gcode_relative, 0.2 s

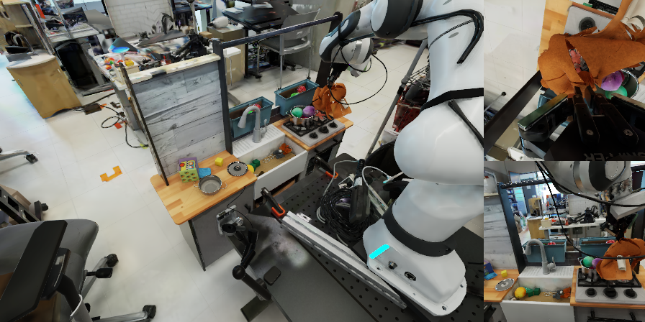R 645 -501 249, 28 -20 -94, -30 91 -29, 14. Camera -15 472 781, 60 -40 -70, -56 -83 -1

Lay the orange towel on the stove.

G91 G1 X3.1 Y-4.9 Z-19.4 A0.0 B0.0 C0.5 S0.0
